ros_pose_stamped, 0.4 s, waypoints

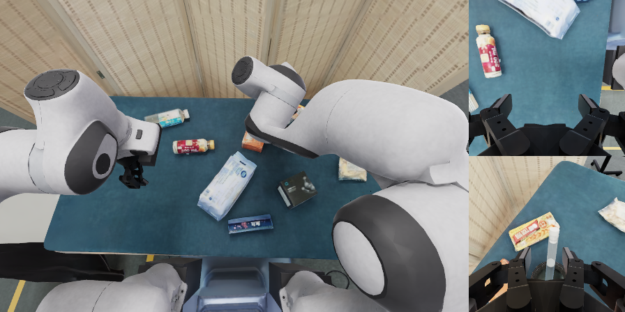R 620 -178 210, 30 -53 -80, -86 -50 1, 42. L 328 244 310, 0 -1 -100, -100 0 0, 85. Camera 135 -14 865, 39 3 -92, 5 -100 -2
right_pose: {position: {x: 0.6198, y: -0.1781, z: 0.2103}, orientation: {x: 0.822, y: -0.471, z: 0.275, w: 0.163}}
right_gripper: {position: 0.0420}
left_pose: {position: {x: 0.3285, y: 0.2443, z: 0.3098}, orientation: {x: 0.707, y: -0.708, z: 0.002, w: 0.004}}
left_gripper: {position: 0.0849}

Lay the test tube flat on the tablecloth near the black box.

right_pose: {position: {x: 0.6029, y: -0.1624, z: 0.1840}, orientation: {x: 0.812, y: -0.484, z: 0.280, w: 0.167}}
right_gripper: {position: 0.0850}
